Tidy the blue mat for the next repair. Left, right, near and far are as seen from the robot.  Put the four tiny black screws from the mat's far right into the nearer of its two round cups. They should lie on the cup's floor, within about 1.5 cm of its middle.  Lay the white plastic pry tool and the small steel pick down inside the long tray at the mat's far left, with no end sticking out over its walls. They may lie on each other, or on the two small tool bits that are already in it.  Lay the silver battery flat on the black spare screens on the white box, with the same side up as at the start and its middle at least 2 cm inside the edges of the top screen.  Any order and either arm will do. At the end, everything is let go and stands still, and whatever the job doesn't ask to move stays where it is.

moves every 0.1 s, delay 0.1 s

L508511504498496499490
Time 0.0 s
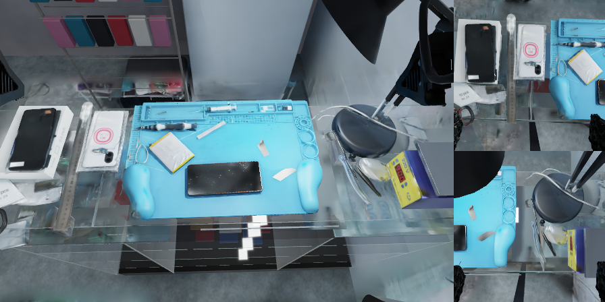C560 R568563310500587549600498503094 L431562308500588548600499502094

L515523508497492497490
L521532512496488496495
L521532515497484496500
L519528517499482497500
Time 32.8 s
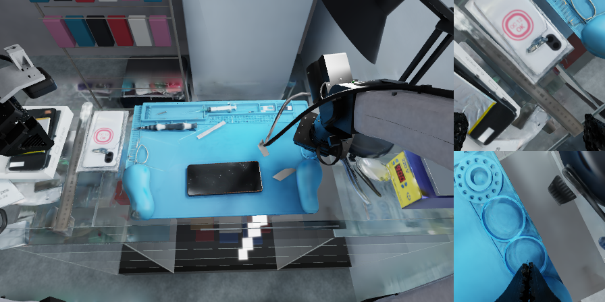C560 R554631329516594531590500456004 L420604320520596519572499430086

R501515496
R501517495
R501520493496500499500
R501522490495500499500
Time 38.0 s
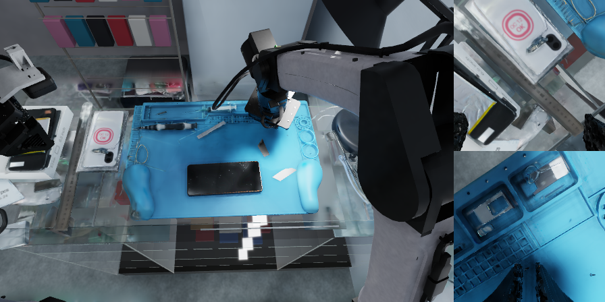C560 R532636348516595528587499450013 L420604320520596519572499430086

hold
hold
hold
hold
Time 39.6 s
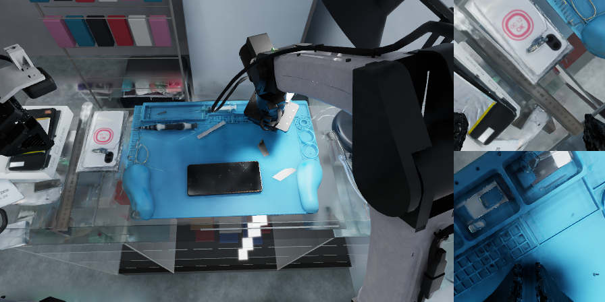C560 R532638347517595525587498451013 L420604320520596519572499430086

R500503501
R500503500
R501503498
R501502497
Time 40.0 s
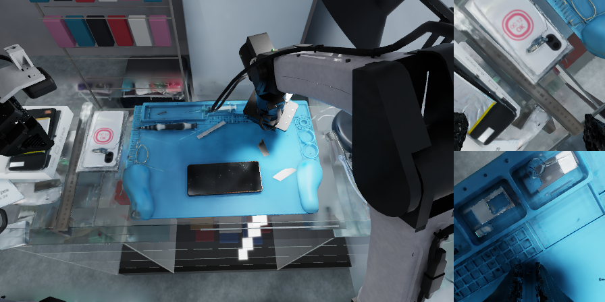C560 R531638348516595527587499450013 L420604320520596519572499430086

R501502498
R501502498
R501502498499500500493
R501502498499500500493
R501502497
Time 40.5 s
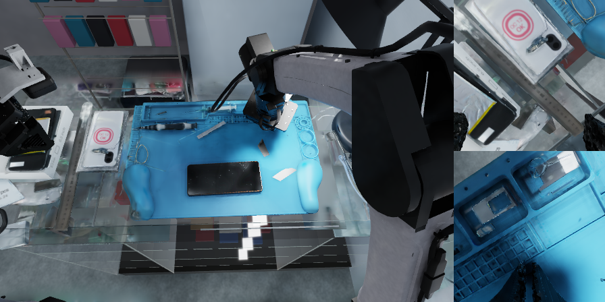C560 R531639348516595527587500451006 L420604320520596519572499430086

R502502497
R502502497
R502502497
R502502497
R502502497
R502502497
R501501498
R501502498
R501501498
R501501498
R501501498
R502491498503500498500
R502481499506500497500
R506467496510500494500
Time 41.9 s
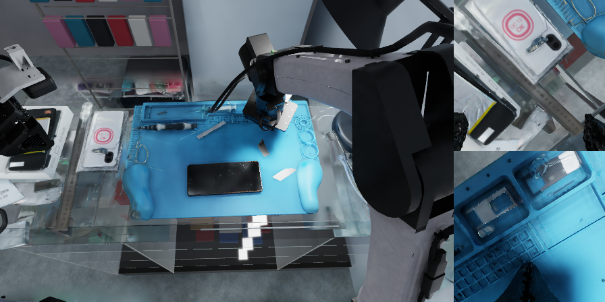C560 R531639348516595527587500451003 L420604320520596519572499430086

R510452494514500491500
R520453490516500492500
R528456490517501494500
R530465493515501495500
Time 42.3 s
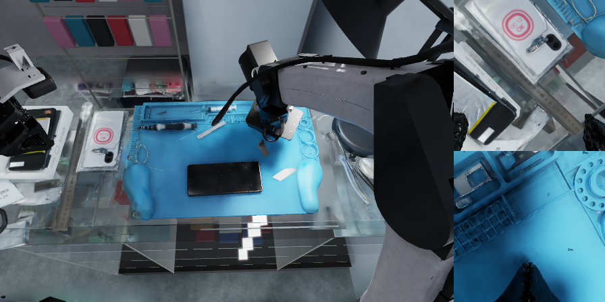C560 R534635340520593530588497452003 L420604320520596519572499430086

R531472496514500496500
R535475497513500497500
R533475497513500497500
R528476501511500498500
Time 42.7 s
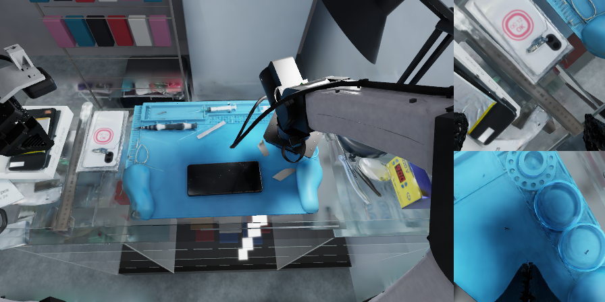C560 R544634331523592532587496451003 L420604320520596519572499430086

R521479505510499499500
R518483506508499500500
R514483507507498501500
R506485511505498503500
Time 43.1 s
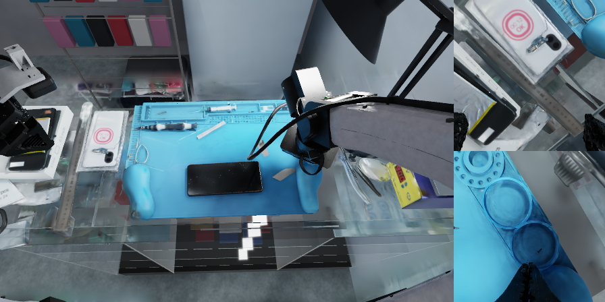C560 R551635326525591532586494450003 L420604320520596519572499430086

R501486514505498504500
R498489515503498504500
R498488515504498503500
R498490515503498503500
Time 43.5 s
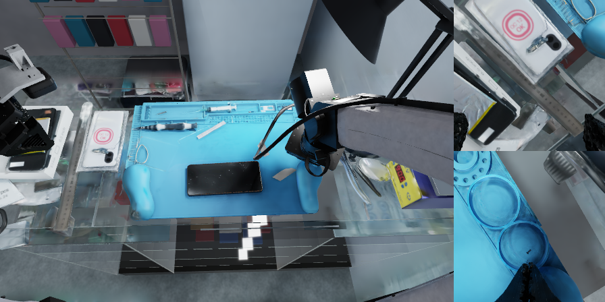C560 R552635325522593530586496450003 L420604320520596519572499430086

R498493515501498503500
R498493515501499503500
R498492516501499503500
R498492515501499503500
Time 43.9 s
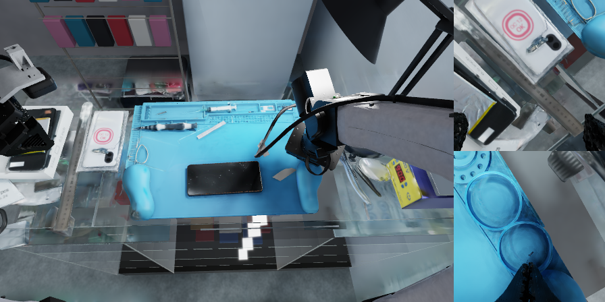C560 R552637326520594529587497450003 L420604320520596519572499430086

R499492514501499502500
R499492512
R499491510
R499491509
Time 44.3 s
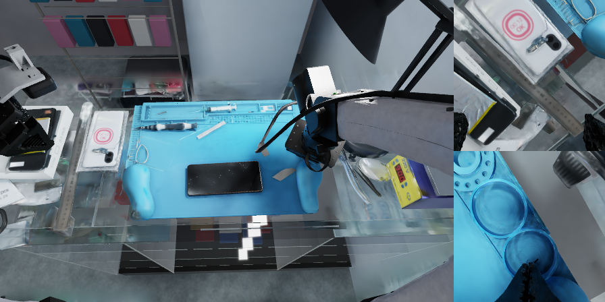C560 R552637327519594528586498450003 L420604320520596519572499430086

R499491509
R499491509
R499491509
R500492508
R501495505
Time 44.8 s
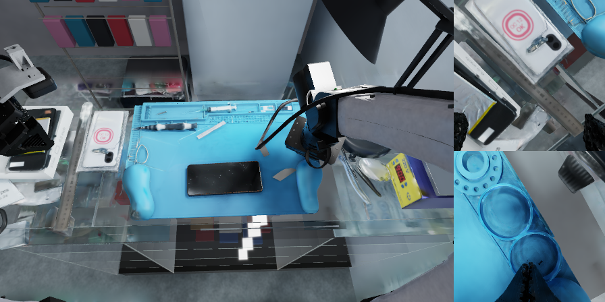C560 R552636329518594529587499451003 L420604320520596519572499430086

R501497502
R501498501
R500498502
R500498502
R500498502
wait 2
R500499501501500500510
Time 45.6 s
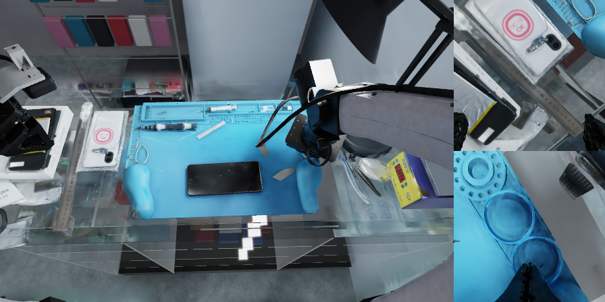C560 R552635329517594529587499451003 L420604320520596519572499430086

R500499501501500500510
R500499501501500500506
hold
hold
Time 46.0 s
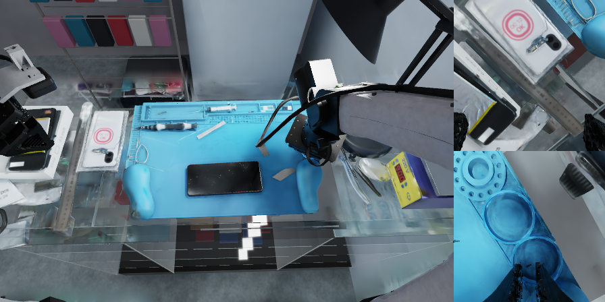C560 R552635329517594529587499451013 L420604320520596519572499430086

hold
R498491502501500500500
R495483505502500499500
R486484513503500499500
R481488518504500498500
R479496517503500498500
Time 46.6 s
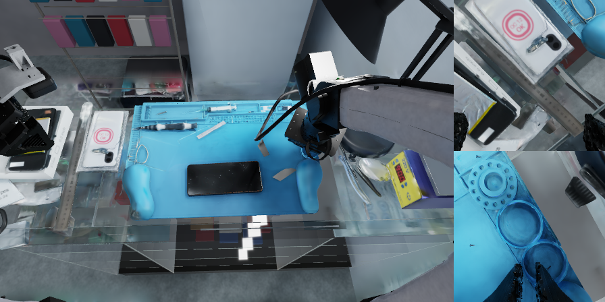C560 R550631332517593532588501452013 L420604320520596519572499430086

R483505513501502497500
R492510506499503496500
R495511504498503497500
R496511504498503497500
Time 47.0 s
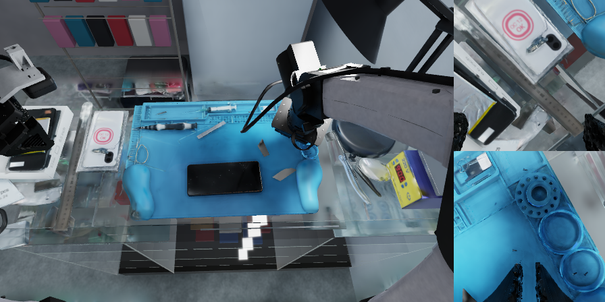C560 R544631337516593534588502453013 L420604320520596519572499430086

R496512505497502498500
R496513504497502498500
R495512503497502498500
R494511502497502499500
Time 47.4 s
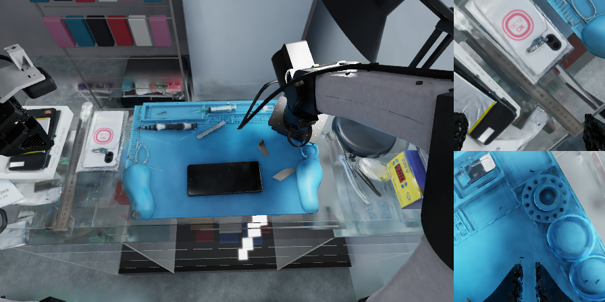C560 R543633339516593533588502452013 L420604320520596519572499430086

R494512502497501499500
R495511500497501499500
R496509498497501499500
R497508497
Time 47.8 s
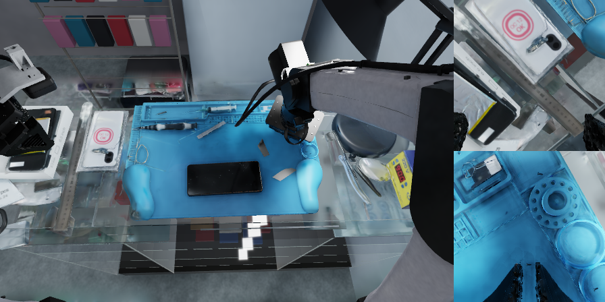C560 R542634341516593532588501452013 L420604320520596519572499430086

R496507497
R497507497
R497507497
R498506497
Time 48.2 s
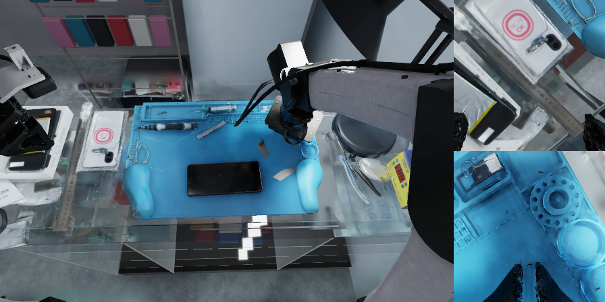C560 R542635340516594531588501452013 L420604320520596519572499430086

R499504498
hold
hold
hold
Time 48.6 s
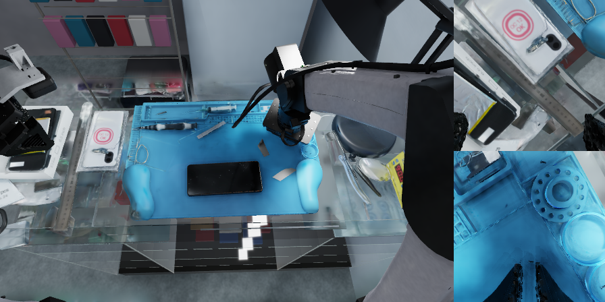C560 R541636340517594530587500451013 L420604320520596519572499430086

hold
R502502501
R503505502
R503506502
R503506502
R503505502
